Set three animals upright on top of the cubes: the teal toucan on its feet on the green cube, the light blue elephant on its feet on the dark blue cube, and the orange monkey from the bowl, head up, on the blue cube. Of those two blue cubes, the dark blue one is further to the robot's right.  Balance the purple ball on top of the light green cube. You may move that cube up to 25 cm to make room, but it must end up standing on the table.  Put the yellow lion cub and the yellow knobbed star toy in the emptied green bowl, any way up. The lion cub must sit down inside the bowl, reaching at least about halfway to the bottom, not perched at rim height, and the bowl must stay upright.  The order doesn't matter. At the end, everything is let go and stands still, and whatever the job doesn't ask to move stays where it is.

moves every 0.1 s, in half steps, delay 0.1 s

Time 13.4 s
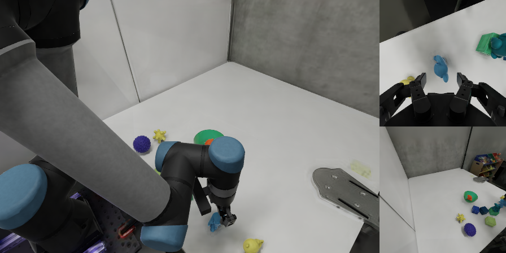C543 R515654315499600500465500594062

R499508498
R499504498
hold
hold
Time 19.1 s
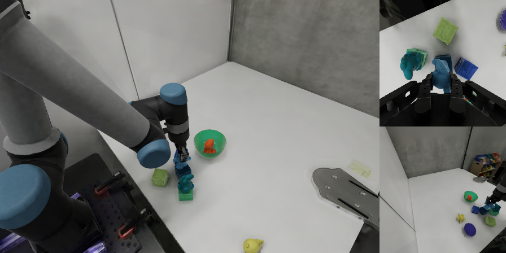C543 R484649366500600500466500594029

R500506502497498497490
R500512502493500496490
R500522500493500494490
R500528500493500496490
R500526500495500497490
R500522500
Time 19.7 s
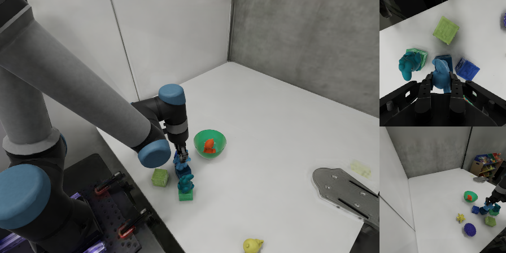C543 R484651367502600497465503594029

R500516500
R502510499
R502506499500500500529
R502504499500500500529
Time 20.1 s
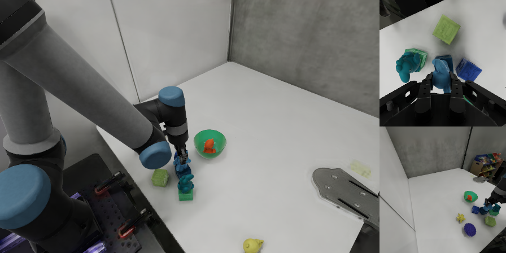C543 R484653367502600496465504594029

R500502498500500500529
R500500498500500500529
R500500498500500500526
R500500498500500500511
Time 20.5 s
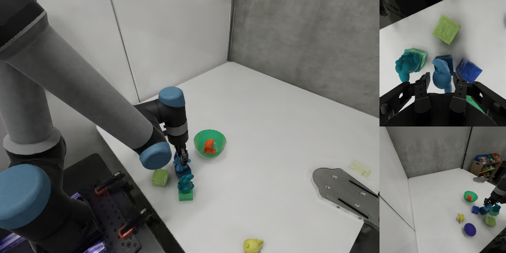C543 R484654367502600496465504594058

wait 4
R501488502
R501476502
R506446510500498500500
R512420517500496500500
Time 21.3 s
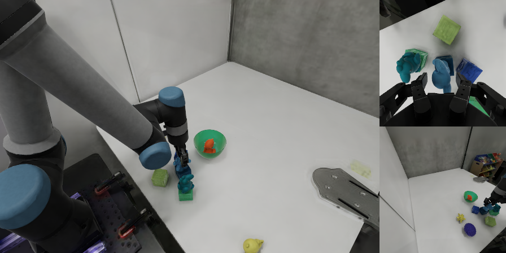C543 R484653366502600496465504594058

R530416536501488502500
R545420554501482502500
R570456578503470505500
R591488600504462507500
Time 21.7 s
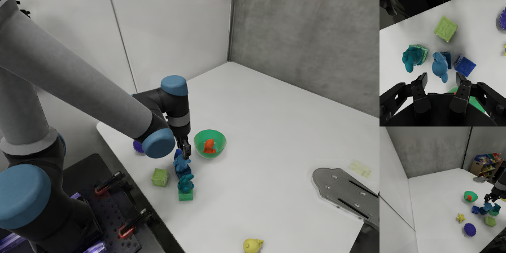C543 R487644369501600496462504592058

R611522619506452508500
R625546631506448510500
R623558630506448510500
R618562625506450510500
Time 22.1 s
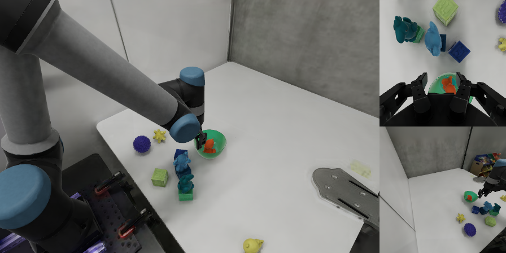C543 R500645382499600498446501584058

R597566603504458509500
R576568586504466507500
R550560559503476505500
R528554540501484502500
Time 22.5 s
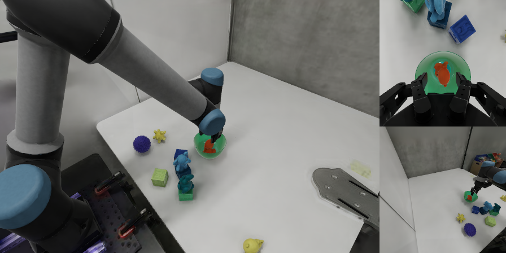C543 R512653395495600500432497573058

R515538524501492502500
R507524514
R502512511
R500506508
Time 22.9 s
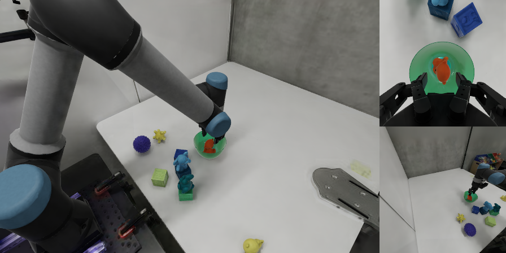C543 R515658398494600500428496570058

R501502506
R501500506
R499500504
hold
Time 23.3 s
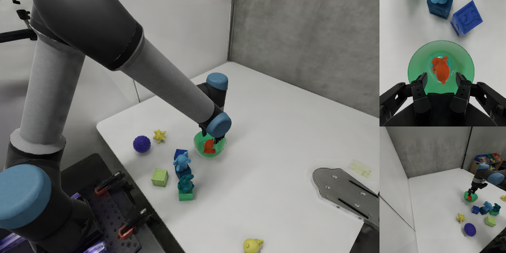C543 R515659398494600500428495570058

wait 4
R500512498
R498526500
R498548500
R496568499
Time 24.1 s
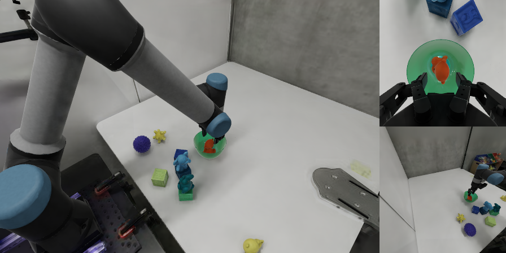C543 R515660399494600500428495569058

R494568499
R494562499
R494544499500500500460
R494530499500500500460
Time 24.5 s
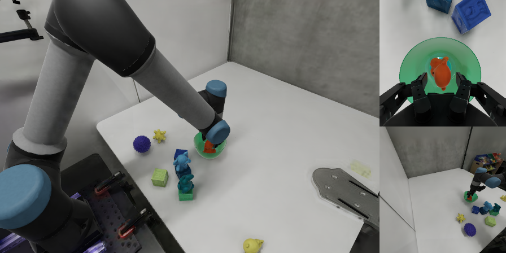C543 R515667399494600501428495569058

R497518497500500500460
R497510497
R497506497500500500460
R497504497500500500466
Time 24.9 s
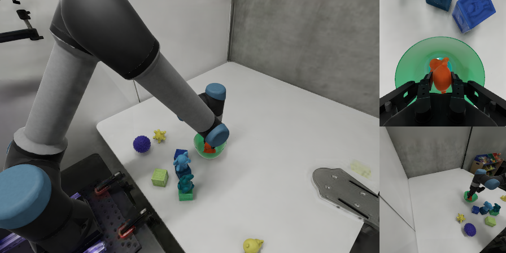C543 R515669399494600501428495569034

R497504497500500502467
R497504497500500502467
R497504497
R497504497
R497504497
R497504497
R497504497
R497504497
R497504497
R497492497
R497478497
R497440497
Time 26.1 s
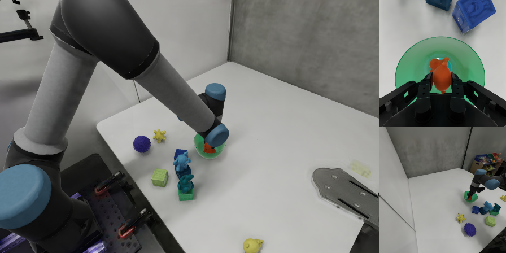C543 R515669399494600501428495569033

R499404498
R491368496500498500490
R483342494500496498490
R458352486501490496490
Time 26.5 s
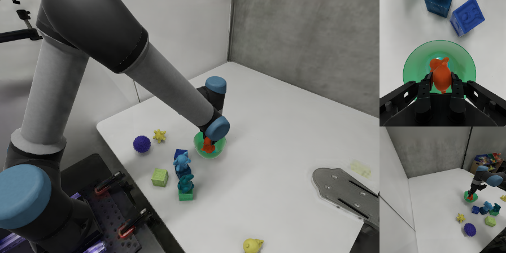C543 R514660399494600500428495569033

R433368478499486496490
R393416464499476494490
R361456454500470492490
R344492448500466492490
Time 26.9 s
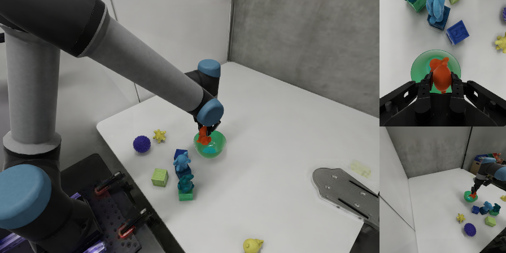C543 R506645396495600500424496565033

R338514447500464492490
R359532452502468492490
R382544459501474494490
R418546472501482496490
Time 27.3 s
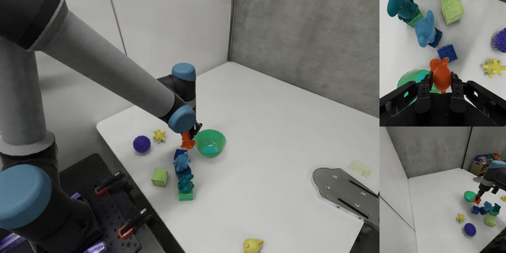C543 R488646390498600500416499554033

R447544481501488496490
R472532489500494498490
R485520494
R493512496
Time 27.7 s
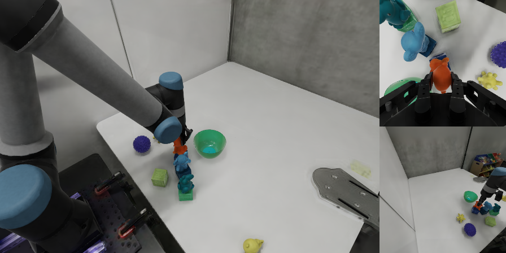C543 R480651388500600501413499549033

R497506497
R499502498
hold
hold
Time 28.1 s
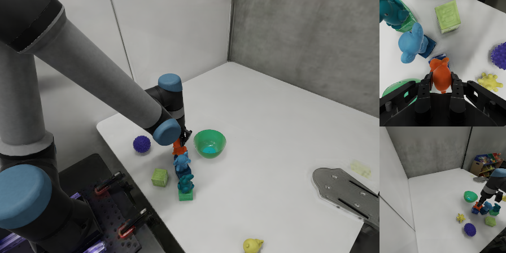C543 R480652388500600500413500548033

hold
R500508498498500500490
R500514498497500497490
R500522498
R500526500
R500524500
R500520500
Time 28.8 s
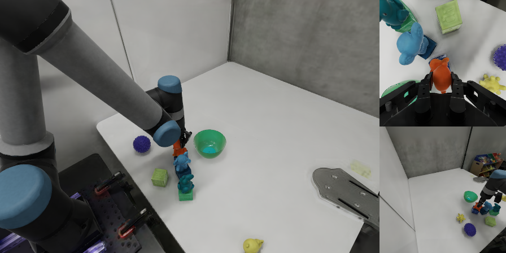C543 R480654387501600499412501548033

R500514500
R500510502
R500506502498500500526
R500504502498500500526
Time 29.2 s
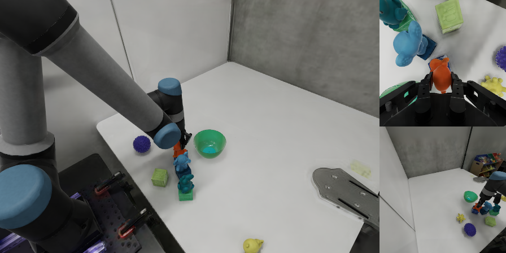C543 R480656387501600499412501548033

R500502502498500500526
R501500502500500500526
R501500502500500500523
R502500500500500500508
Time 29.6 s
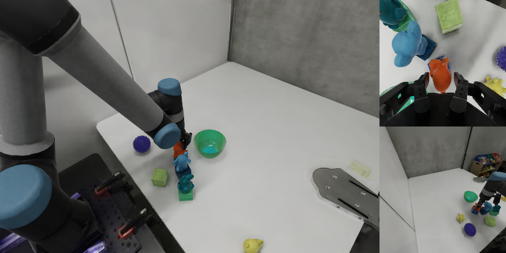C543 R479657387501600498412502548055

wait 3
R500486500
R498474501
R482448508500504500526
R466424514500508500526
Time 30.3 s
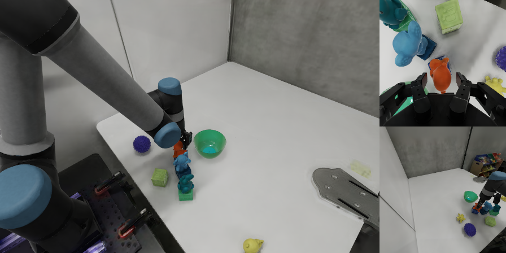C543 R479656387501600498412502548059

R427424530502516500526
R391428542502524500526
R351440555502532500515
R322452564502538500500
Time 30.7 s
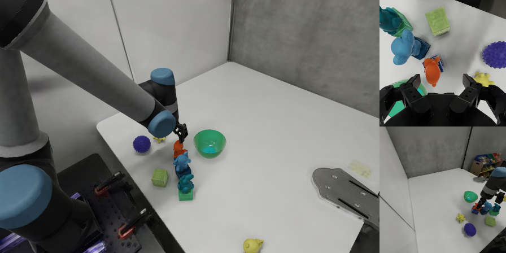C543 R472647390500600498415501553085

R307464569502540500500
R302474570502540500500
R323506560502536500500
R346534552502532500500
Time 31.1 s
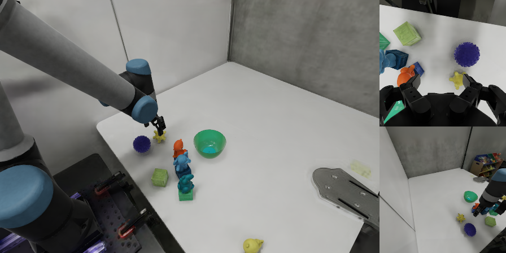C543 R450643399500600499425501566085

R384564538502524500500
R416588525502516500500
R447584514502510500500
R468574507
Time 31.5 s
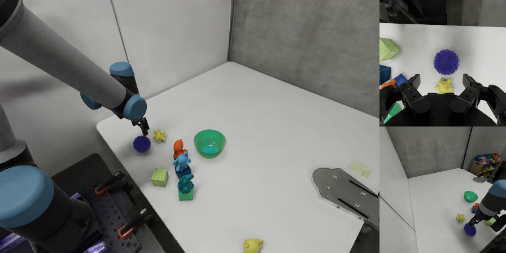C543 R435649404500600499433500574085

R481552502
R490532500
R494518499
R497510497
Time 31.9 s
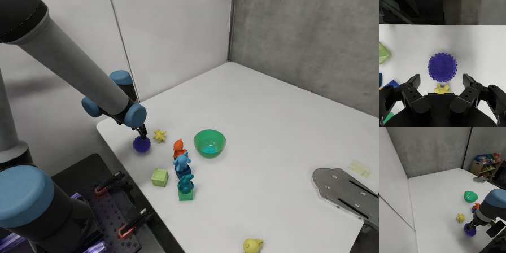C543 R433656405500600500434500575085

R497504497
R497502497
R497502497
hold
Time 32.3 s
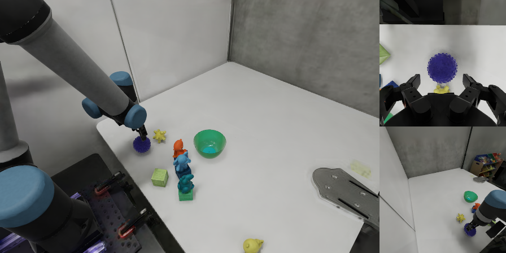C543 R433657405500600500434500575085

hold
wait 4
R501512502
R501524502
R501550502
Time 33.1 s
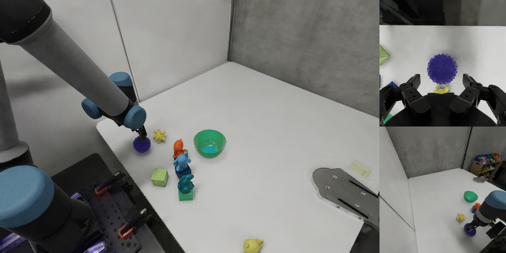C543 R432658405500600500434500575085

R501574502
R501580502
R500578500
R500566500
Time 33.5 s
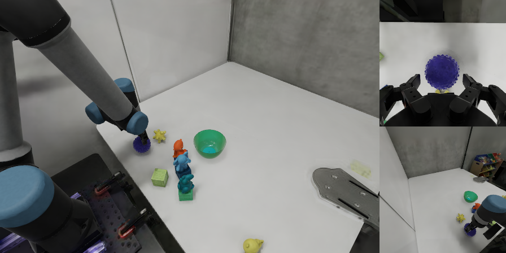C543 R432665405500600500434500575085

R500552500
R500542500
R500536500
R502530500
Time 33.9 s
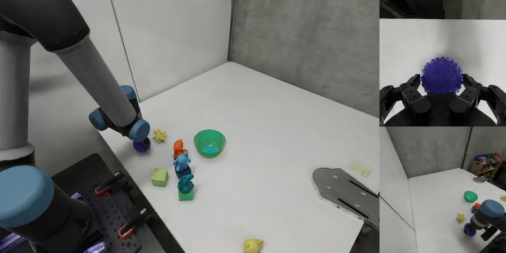C543 R432672405500600500434500575085

R501528502
R501520502
R503514503
R503506503
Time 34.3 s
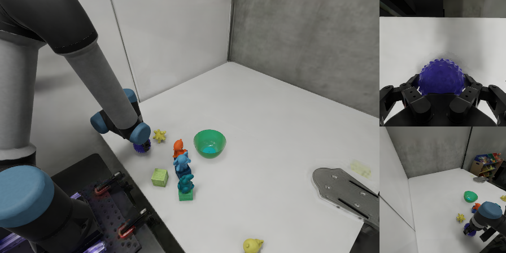C543 R432675405500600500434500575085

R503498503
R503494503500500500460
R503492503500500500460
R503490503500500500460
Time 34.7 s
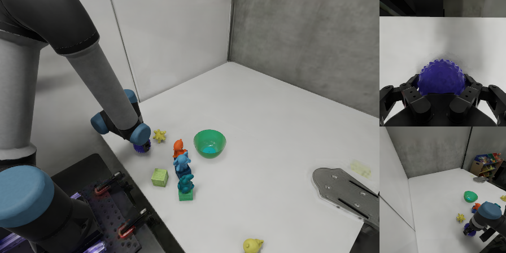C543 R432676405499600500434500575085

R503490505
R503492505500500498460
R503494503500500498460
R503494503500500498460
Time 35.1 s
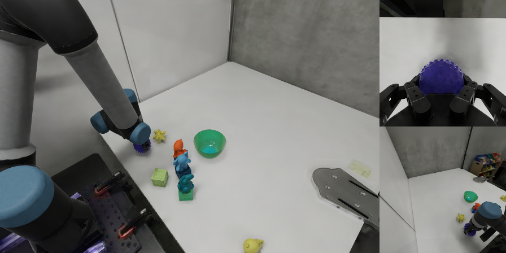C543 R432675405499600499434500575073

R503496503500500500460
R503496503
R503496503
R503498503
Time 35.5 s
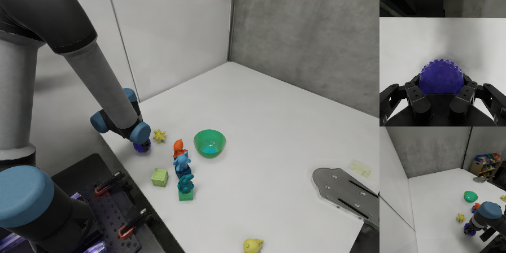C543 R432674405500600499434500575073

hold
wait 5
R500488498
R500478498500502498490
R508464485500512498490
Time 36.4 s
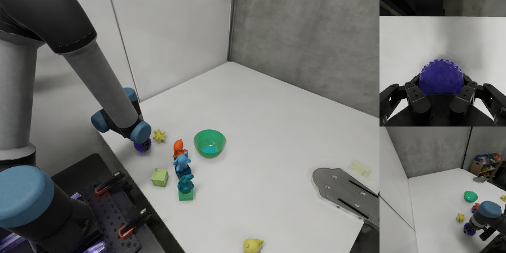C543 R433674405500600499434500575073

R512456474499520496490
R526454451498540491490
R537456431496554489490
R551456409497572485490
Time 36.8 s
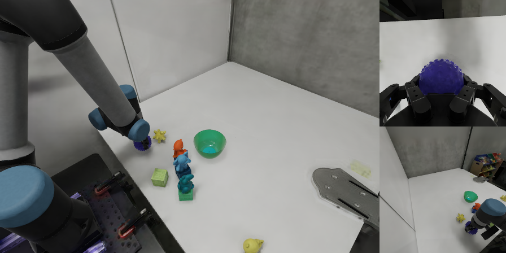C543 R434669403501600500440501580073

R561454393496586483490
R567454382496594481490
R571452377496600481490
R573452374497602479490
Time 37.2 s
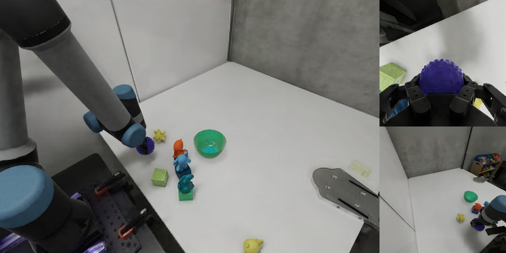C543 R442663389508600496475506597073

R574452372495602478490
R571452373495600478490
R569454377494598480490
R561458389496588483490
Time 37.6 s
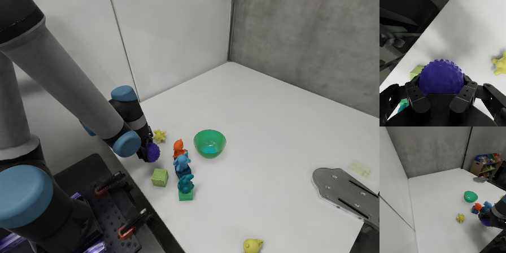C543 R451658376513599491513508599073

R553464400497580485490
R542482420497564487490
R532500434498550489490
R521514456498534493490
